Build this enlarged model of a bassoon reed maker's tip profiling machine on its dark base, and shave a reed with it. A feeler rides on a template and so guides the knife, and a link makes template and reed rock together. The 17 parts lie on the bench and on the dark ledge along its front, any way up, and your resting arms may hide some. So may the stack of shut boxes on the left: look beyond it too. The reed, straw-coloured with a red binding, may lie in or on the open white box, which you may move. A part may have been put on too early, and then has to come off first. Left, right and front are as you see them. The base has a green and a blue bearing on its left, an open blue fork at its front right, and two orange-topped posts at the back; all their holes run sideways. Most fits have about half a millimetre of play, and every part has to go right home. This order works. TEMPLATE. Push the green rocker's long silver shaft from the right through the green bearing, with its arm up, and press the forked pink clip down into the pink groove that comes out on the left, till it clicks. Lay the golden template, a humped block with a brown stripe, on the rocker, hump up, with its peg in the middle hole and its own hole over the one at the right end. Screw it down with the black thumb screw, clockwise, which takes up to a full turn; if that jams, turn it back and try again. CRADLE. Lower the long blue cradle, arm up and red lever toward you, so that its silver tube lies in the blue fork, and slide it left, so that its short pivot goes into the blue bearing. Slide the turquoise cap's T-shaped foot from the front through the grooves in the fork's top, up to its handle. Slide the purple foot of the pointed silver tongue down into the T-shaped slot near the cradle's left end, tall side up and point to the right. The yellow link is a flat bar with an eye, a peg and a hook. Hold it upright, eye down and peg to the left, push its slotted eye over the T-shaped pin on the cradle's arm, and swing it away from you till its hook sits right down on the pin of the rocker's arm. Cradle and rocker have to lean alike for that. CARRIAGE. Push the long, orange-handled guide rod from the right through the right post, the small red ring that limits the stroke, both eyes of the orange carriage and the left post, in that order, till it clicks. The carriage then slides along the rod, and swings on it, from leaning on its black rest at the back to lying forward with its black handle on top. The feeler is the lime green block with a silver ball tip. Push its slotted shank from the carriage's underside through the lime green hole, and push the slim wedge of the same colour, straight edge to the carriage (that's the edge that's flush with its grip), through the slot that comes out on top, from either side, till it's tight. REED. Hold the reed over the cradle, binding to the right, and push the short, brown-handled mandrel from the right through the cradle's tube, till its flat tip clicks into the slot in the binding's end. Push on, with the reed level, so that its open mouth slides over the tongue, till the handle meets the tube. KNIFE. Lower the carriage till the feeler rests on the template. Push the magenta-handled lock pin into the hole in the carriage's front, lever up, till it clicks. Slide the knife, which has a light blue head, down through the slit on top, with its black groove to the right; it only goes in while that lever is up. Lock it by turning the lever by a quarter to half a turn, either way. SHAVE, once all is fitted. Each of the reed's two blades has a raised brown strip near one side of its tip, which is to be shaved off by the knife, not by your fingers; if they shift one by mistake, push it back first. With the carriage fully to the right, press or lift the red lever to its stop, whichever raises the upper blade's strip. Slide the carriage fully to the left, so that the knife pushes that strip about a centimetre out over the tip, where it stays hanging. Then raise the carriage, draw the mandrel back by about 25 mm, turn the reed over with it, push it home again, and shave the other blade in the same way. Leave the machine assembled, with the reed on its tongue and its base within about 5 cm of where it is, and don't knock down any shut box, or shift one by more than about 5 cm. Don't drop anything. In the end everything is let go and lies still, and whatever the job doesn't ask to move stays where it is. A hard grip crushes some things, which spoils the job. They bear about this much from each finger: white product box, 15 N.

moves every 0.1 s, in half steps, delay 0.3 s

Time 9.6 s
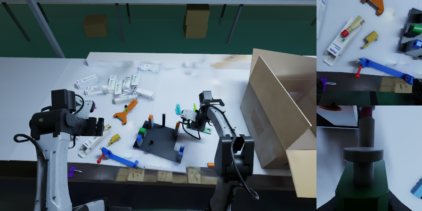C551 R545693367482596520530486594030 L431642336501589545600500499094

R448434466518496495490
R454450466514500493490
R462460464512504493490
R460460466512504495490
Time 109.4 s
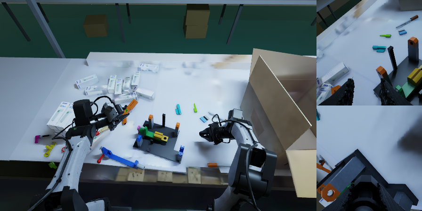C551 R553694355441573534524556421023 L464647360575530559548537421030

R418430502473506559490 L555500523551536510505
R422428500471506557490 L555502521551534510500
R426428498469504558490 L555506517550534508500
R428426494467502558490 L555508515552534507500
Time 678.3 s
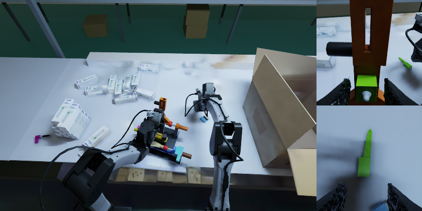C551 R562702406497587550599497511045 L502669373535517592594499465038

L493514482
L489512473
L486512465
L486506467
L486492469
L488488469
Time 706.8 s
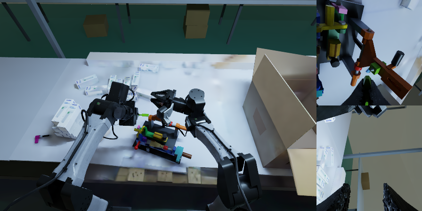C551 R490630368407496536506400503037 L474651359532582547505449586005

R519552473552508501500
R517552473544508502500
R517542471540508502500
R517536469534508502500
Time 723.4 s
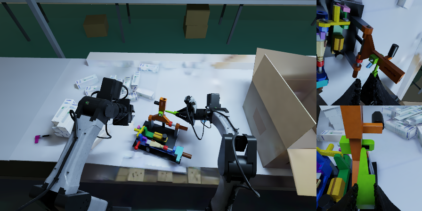C551 R521673375410533528535516592017 L470642353532582547505448586016

R500504498
hold
hold
hold
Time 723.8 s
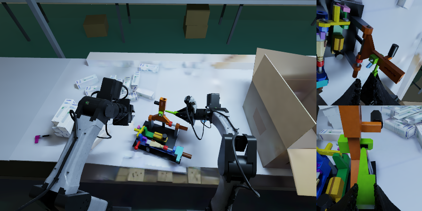C551 R521674376410534528535516592017 L470642353532582547505448586016

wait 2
L496476492
L491450486
L507456512496512496514
L522482531490524494514
L526518531484528497507
L532546532482532495509
L536548530488534493509
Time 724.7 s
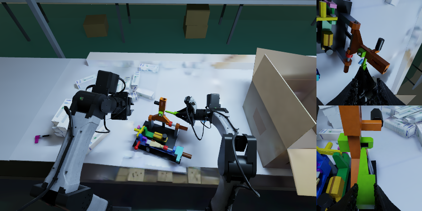C551 R521674375410534528535517592017 L471632357535578552504443582026

L538540540494536490505
L540544550497538488509
L543546558501538486509
L541546558503536484505
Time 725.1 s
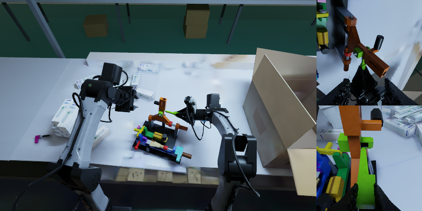C551 R521674375410534528535517592017 L475638366542580542512449585038

L541542556507534484500
L538536548509532484500
L534530538509528486500
L530522533509524486500
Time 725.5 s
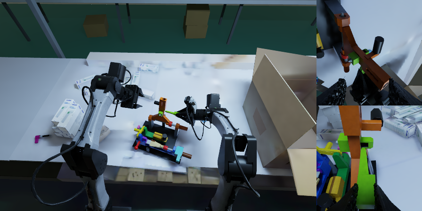C551 R521674375410534528535517592017 L479647376553578533522450584046

L523514523507518488500
L523512517506514492500
L523512511504512494500
L522514509504510494500
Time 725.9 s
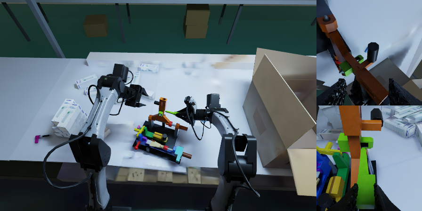C551 R521674375410534528535517592017 L483654382560574529527447581046

L522516505502510496500
L524518503502510496500
L524526501498510496500
L526530501496510496500
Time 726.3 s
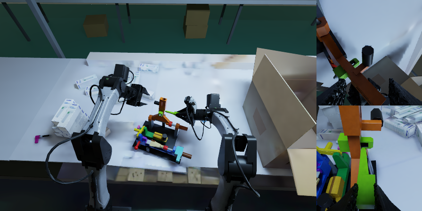C551 R521674375410534528535517592017 L484654385562572530527444579046

L524532497494510496500
L522528493494510498500
L520522491496508498500
L519520489496508498500
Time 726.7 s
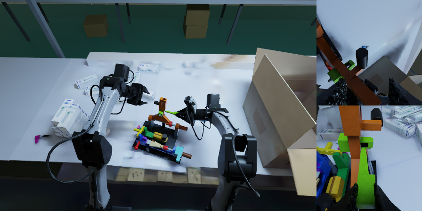C551 R521674375410534528535517592017 L485655387563571531527443577046

L519520489496508498500
L517520487494508498500
L515516487496508498500
L510512492498506498500
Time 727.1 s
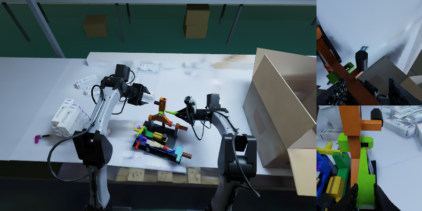C551 R521674375410534528535517592017 L486656388563571530527443577046

L504510496
hold
hold
hold
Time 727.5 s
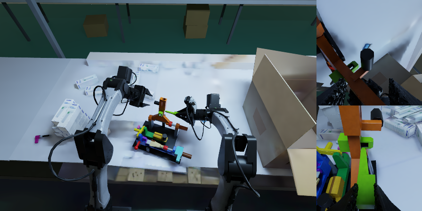C551 R521674375410534528535517592017 L488658386565571527529444577046

hold
L510510506
L521522511
L529532513
L531538515
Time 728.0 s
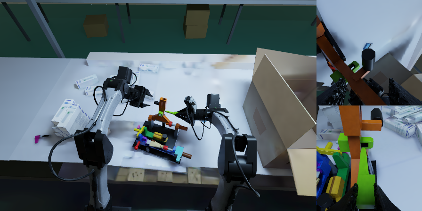C551 R521674375410534528535517592017 L488658386565571527530444577046

L523534515
L515530517496494502500
L509526516498492502500
L507524516498492504500
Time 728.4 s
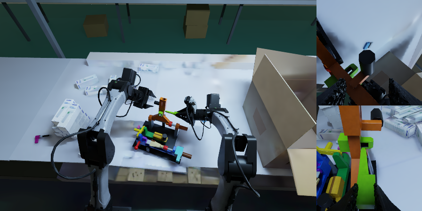C551 R521674375410534528535517592017 L493662387567570526532442575046

L507522514498492504500
L503518512498492504500
L503520512496492504500
L501524514496492504500
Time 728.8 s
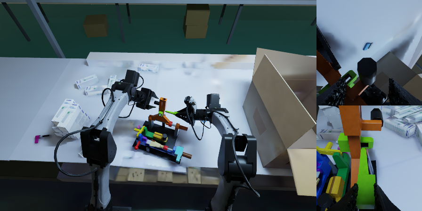C551 R521674375410534528535517592017 L496665388567570525531442575046

L501526512496492504500
L498520510496492506500
L496516508496492506500
L494514508496492506500
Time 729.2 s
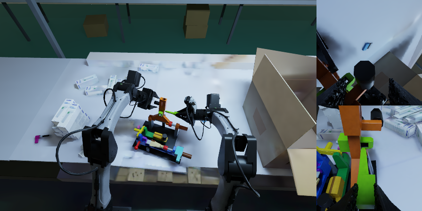C551 R521674375410534528535517592017 L497666389568569525531442575047

L492512508498492504500
L492510508498492504500
L492508508498492504500
L492508504498492504500
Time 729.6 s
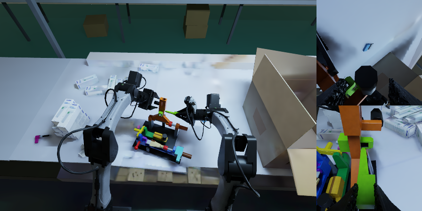C551 R521674375410534528535517592017 L498667389567570525532442575047

L494506504498494504500
L498504502
L500500500
hold
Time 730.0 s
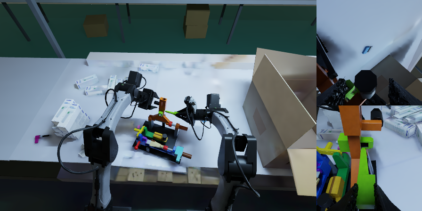C551 R521674375410534528535517592017 L497668390566571527530443577047

L502500498500502500460
L500500498500502500460
L500498498500502498473
L500498498500502498482
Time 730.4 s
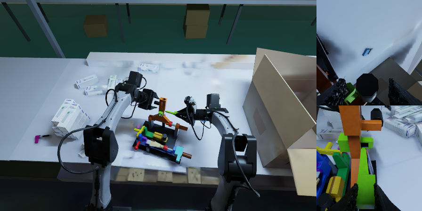C551 R521674375410534528535517592017 L497668390564571527530444577037

L500500498500502498482
L500500498500502500482
hold
hold
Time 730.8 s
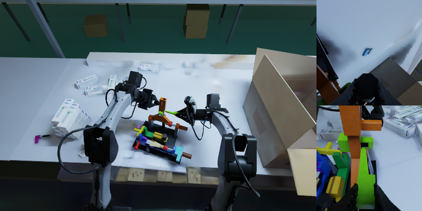C551 R521674375410534528535517592017 L497668390564571527530444577019

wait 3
R496500502498500500490
R494500502
R494500504496500498490
R494500504
R494500506
R496500506
R496500506
R496498506
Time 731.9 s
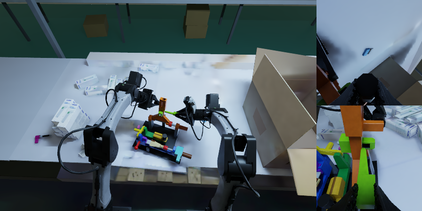C551 R520674375410534528535517592017 L497668390565571527530444577019

R496498506
R498498506
R498498506
R498498506
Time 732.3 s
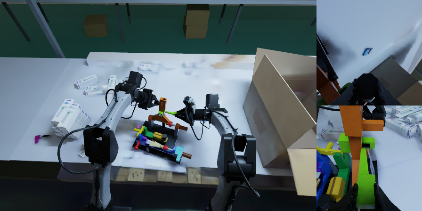C551 R520675375410534528535517592017 L497668390565571527530443577019

R500500504
R502502502
R504504502
R504502500
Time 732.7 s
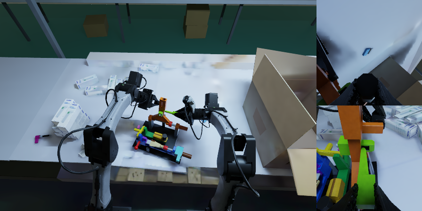C551 R520674376410535528535517592017 L497668390565571527530443577019

hold
hold
hold
hold
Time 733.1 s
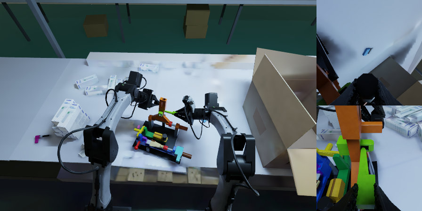C551 R519674376410535527535518592017 L497668390565571527530444577019

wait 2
R500500502
hold
R498500502
R496500504
R496500504
R494500504
R492498504
R492498504
R488498505
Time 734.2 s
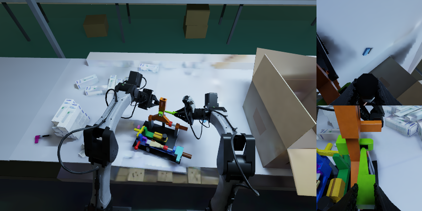C551 R520675376411535527535519592017 L497668390565571527530444577019

R486498505
R484496505
R484498505
R486498503
